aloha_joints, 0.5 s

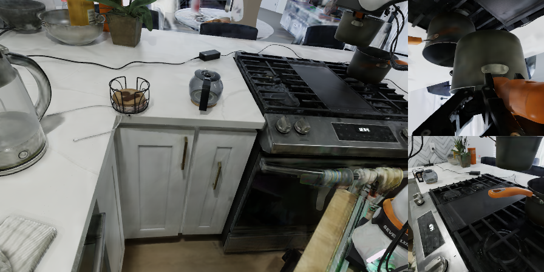R joints -21 -5 -23 -110 -49 135 71, 416 -535 328, 4 -75 -66, 100 4 1, 27. Camera 209 635 461, 45 -64 -62, -74 -66 14
[-0.368, -0.092, -0.397, -1.928, -0.858, 2.356, 1.234, 0.32]

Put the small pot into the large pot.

[-0.433, 0.026, -0.470, -1.782, -0.759, 2.358, 1.133, 0.00]
